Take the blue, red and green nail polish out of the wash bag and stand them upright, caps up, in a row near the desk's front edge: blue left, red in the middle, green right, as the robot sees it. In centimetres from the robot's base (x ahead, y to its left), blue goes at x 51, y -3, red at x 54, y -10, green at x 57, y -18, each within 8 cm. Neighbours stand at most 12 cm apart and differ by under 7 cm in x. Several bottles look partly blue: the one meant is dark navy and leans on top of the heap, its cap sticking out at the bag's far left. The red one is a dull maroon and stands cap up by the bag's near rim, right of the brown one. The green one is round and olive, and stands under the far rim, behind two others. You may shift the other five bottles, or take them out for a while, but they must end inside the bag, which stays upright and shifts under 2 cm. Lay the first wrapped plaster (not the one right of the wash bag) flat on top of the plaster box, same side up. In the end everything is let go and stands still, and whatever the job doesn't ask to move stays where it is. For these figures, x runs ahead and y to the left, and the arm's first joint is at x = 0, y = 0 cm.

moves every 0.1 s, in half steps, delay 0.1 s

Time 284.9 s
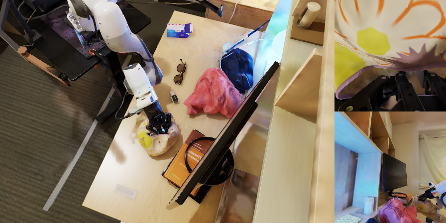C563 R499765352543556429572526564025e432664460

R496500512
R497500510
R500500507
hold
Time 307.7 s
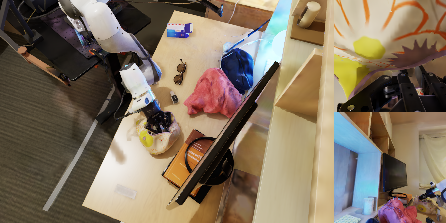C563 R499764354547558433578508562020e425662457

hold
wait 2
R501504498500502500500
R502506494
R505506494500504500500
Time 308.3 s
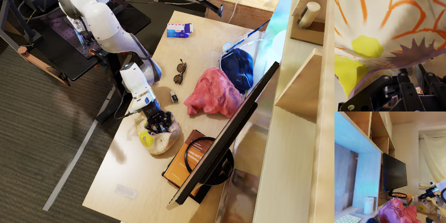C563 R499764354547557433579507561020e425662457

R506506489497506500500
R506506489
R506504489
R504504488
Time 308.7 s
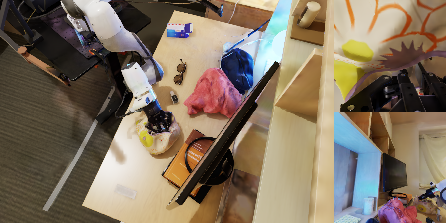C563 R500764354545558432581506559020e427662458

R501504486
R499504484
R499504484
R501504488
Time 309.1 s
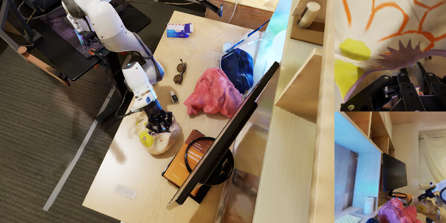C563 R500764354545557431581506558020e427662458

R503506492
R504504495
R504504498
hold
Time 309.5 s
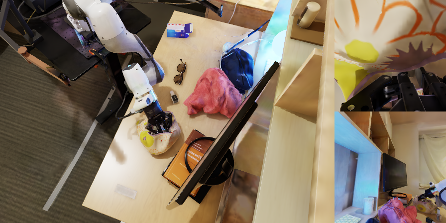C563 R500764352545557431581507558020e428663458

hold
hold
hold
hold
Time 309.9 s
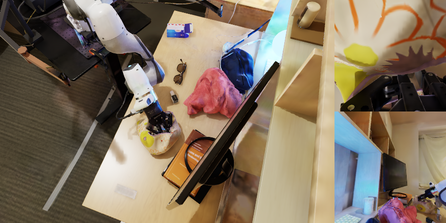C563 R500765352545556431581507558020e428664458

R499498502
R499496502
R499496502
R499496502
R499496502
R499496502
R499496502
R499496502
R499496502
R499496502
R499496502
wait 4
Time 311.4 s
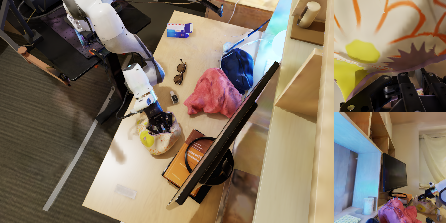C563 R500764352545556431581508559020e428664458

R498502503
R498502503
R498502503
R498502503
R498502503
R498502503
R498502503
hold
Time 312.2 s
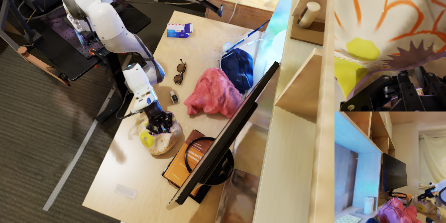C563 R500764352545556431581508559020e428663458

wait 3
R500502497
hold
R502502497
R502502497
R504502495
R504502495
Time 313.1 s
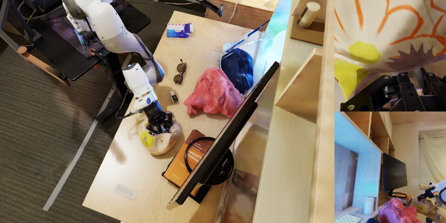C563 R500764352545557431581508559020e428663458

R504502495
R505500494
R505500494
R505500494
R505500494
R504500495
R504502495
R504502498
R504504498
R503504500
R503504500
R503504500
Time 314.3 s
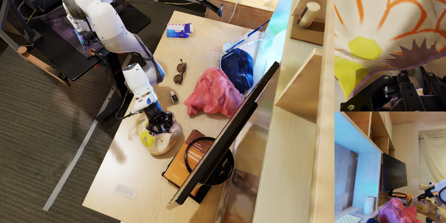C563 R500764352545557431581508559020e428663458

hold
hold
hold
hold
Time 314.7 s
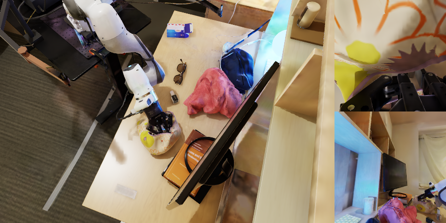C563 R500765352545557431581508559020e428664458

hold
R500500500500500500486
R500500500500500500486
R500500500500500500489
R500500500500500500491
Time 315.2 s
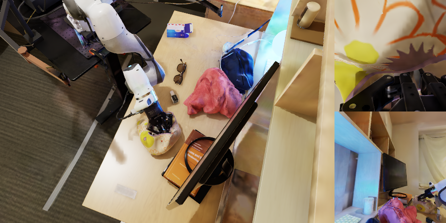C563 R500764352545557431581507559015e428664458

R500500500500500500491
R500500500500500500491
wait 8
R500498503500498500490
R500498503500496500490
R502498504499494502490
R504498505499492502490
R504498508498488503490
R503498510498486503490
R503500512496486502490
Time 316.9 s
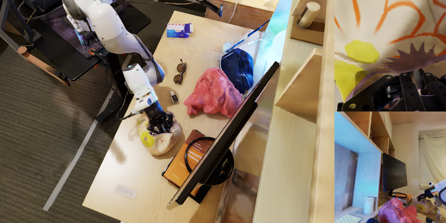C563 R501764352546557432579509560015e427664458

R502500514496484502490
R500500513499488502490
R500500513499490502490
R499500512500494500490
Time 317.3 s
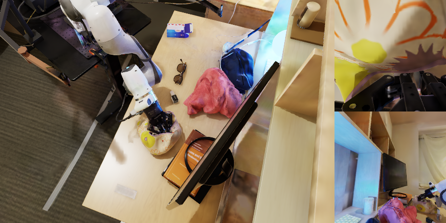C563 R501764352549556433576510564015e425664457

R499498512
R499498512
R499498512
R498500509
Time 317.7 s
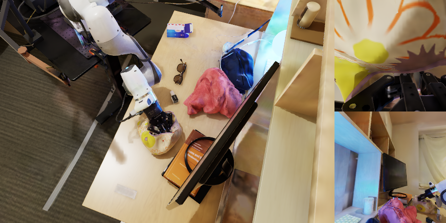C563 R502764353550556434575510565015e424664456

R497500508
R498500506
R496500505
R496500505
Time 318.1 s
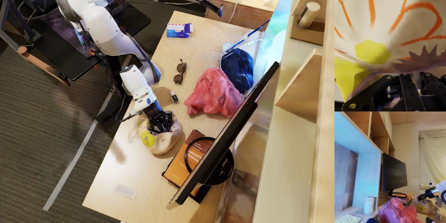C563 R502764353551556434575510566015e424664456

R498500503
hold
hold
hold
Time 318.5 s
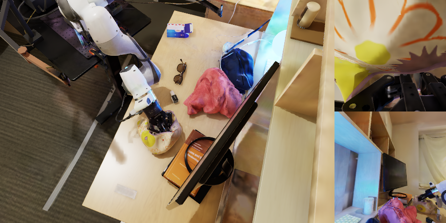C563 R502764354551556434575510566015e424664456

hold
hold
hold
hold
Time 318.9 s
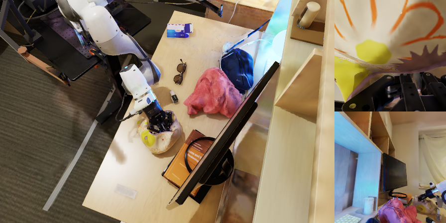C563 R501764354551556434575510566015e423664456

hold
R498498499
R498496499
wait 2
R500496497
R500496497
R500496497
R500496497
R500496497
R500496497
R500498497
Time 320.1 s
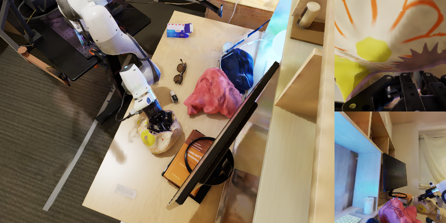C563 R501764354550556435575510566015e423663456

R500498497
R500498497
R500498497
R500498497
R500498497
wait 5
R503500500500498500490
R506498502500496500490
R506498505500492500490
R507498508500490500490
R506500509503490500490
R504500511504492498490
R506500509504494498490
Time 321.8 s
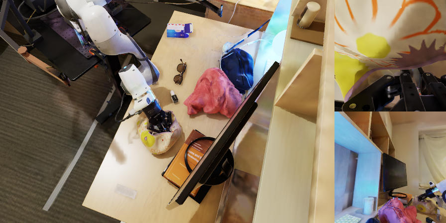C563 R501764354552556436573511568015e422663456

R507500510504496498490
R507500510
R507500510
R506500509
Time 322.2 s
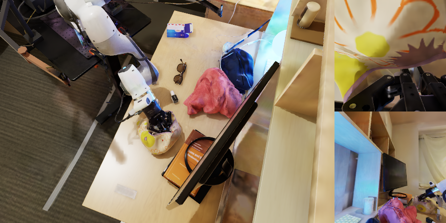C563 R502764355552557437572510568015e421663455

R502502507
R501502506
hold
hold
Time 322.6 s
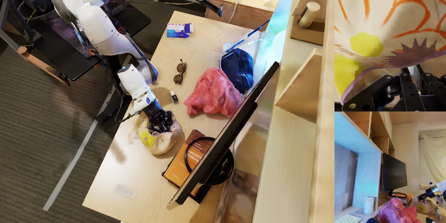C563 R502764355553557438571509569014e420663455

hold
hold
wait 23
R501500498500500500514
hold
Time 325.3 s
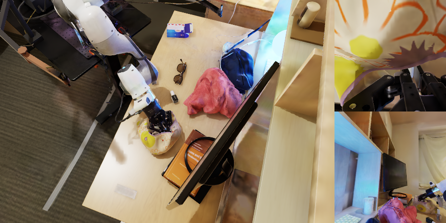C563 R502764356553557438571509569014e420663455

hold
R501500498500500500490
R503500500500500500485
R503500500500498500488
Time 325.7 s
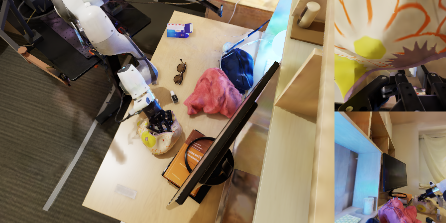C563 R502764356553557438571509569020e420663455

hold
hold
hold
hold
hold
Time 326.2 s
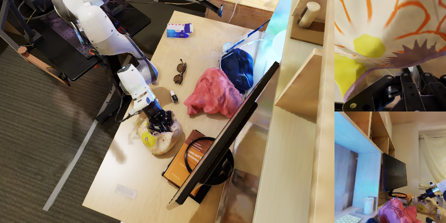C563 R502764356554557438571509570013e420662455

hold
hold
hold
hold
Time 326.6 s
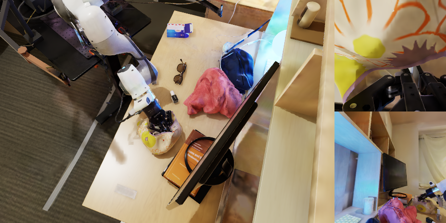C563 R502764356554557438571509570013e420662455

hold
hold
hold
hold
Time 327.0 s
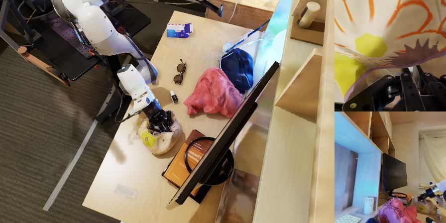C563 R502764355554557438571509570013e420662455

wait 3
R496500502
R492498504
R486492512
R481484518
R474476528504504495500
R470464537508508489500
R471460539514516481500
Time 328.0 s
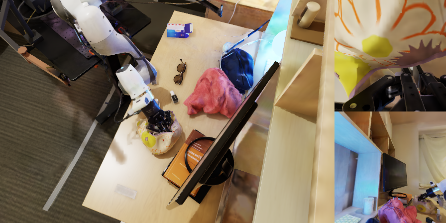C563 R501763356554557438572507569013e418662454

R474460538522520474500
R477464535524522471500
R476468532525524469500
R479470529527526468506
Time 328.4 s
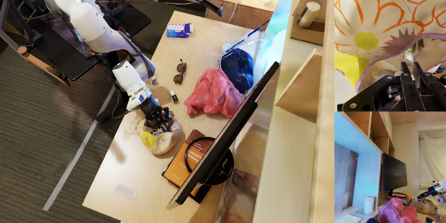C563 R499759358556556439578491563013e413658454

R480472527527526468506
R482472524527526468510
R483474522527528468505
R484476521527528468509
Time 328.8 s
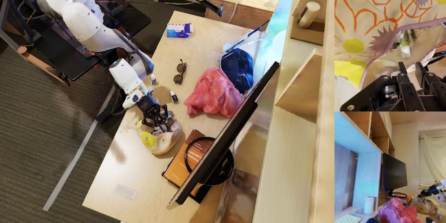C563 R498755359558554440581469550023e407656453

R487478520527528468505e461492496
R488482519528528466511e461496496
R490484517528528466506
R489492514528528466511
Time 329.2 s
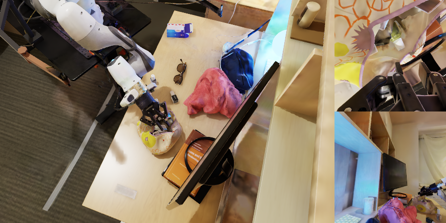C563 R497750360560552439579450535033e402656452

R493498512528528466506
R496500512528528466509
R497502510528528466505
R498502509528528466509
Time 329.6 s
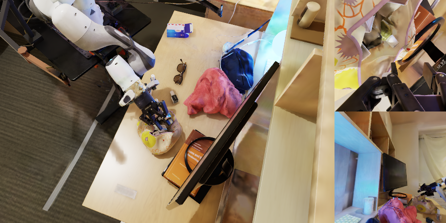C563 R497748359561550439572433517045e398657451

R500504507528528466506
R502506504528528466510
R503508502528530466506
R504510498528530466509
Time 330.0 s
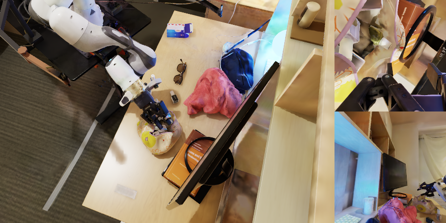C563 R498746359562548439561420499056e394660450

R506512495528530466505
R508514493528530466500
R509518492528530466500
R510520493527530468500
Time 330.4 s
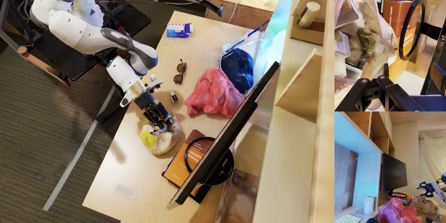C563 R499746357563546438545413480063e393663449

R510524493525530466500
R508522496518524476500
R510522497511518486500e528514499
R513520500505512494500e533510499
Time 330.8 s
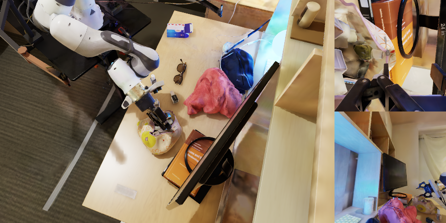C563 R500747355563545437529411465063e393667448

R514518501501510496500
R512516504498506499500
R508518506497506500500
R505518506498506503500
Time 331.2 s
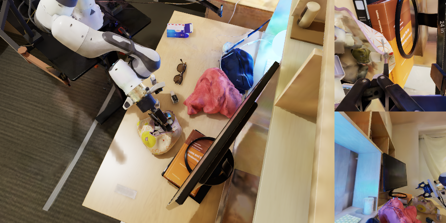C563 R501747354563545436526411463063e394668448

R502518507498506503500
R504516508498504503500
R504510508
R504504505
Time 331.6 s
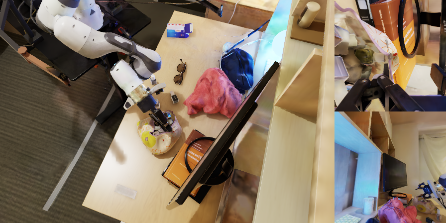C563 R501749355562545435526411462063e396668448

hold
R496496499
R496496499
R496496502
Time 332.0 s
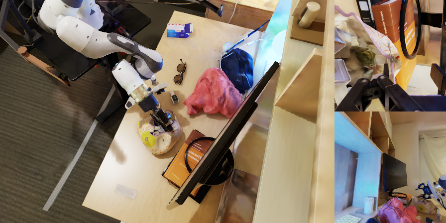C563 R502750355561545435526411463063e398668448

R498500503
R501502506
R500504507
R501504508
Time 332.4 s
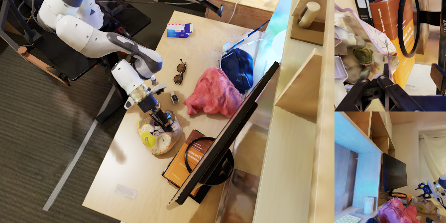C563 R501749354561545434526411463063e398668449

R501504508
R501504506
R499502504
hold
hold
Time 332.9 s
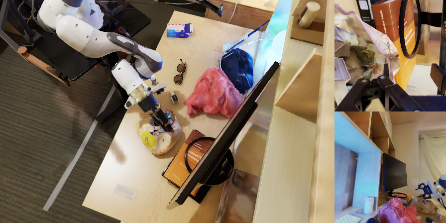C563 R502749355561545435526411463063e398668449

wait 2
R505502494
R511506486
R511506486
R514508478
R516508475
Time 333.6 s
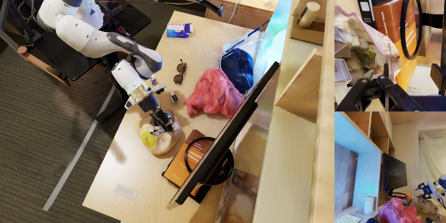C563 R502750355561546436527411462063e398668449

R520510473
R520510473
R522512474
R520516473500502497500
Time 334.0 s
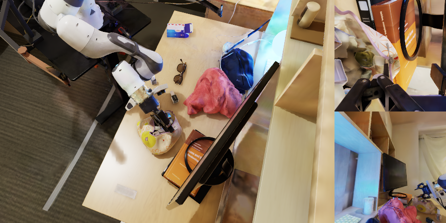C563 R503750354562546436528411463063e399668449

R519516474
R518516473
R514514475
R514512478
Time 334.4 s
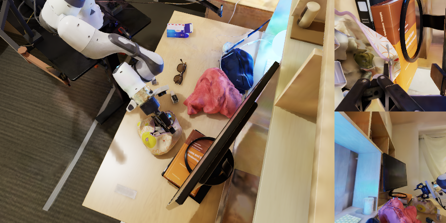C563 R504751353562547437528412462063e400669449

R513512480
R512510481
R510510483
R510510483
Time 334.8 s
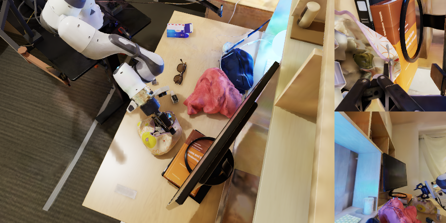C563 R505751352562547437528412462063e400669449

R509508484
R505506486
R503502490
R498498493
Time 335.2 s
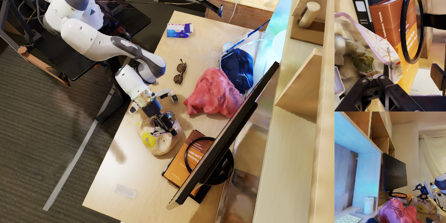C563 R506752351562546436526411461063e402672448

R497496498
R497494500
R498494503
R498496503
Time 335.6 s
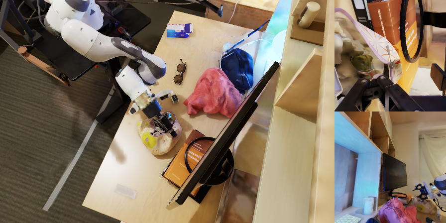C563 R506753350562545436526411462063e402673448

R499496504
R499496504
R499496504
R499498504
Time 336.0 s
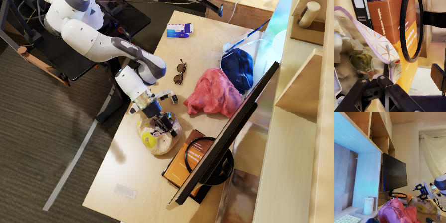C563 R506752349562545435526411463063e402673448

R499498504
R499498504
R499498504
hold
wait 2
